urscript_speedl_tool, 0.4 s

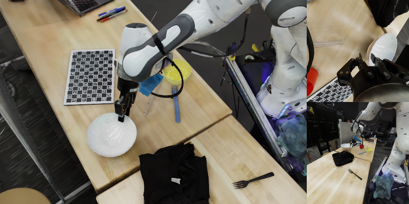R -108 970 608, -15 90 -40, -36 -43 -83, 41. Camera 1030, 0 82 57, 100 0 0

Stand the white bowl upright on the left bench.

speedl(in_tool([0.000, 0.000, 0.000, 0.00, 0.01, 0.00]), a=5)
rq_move(254)
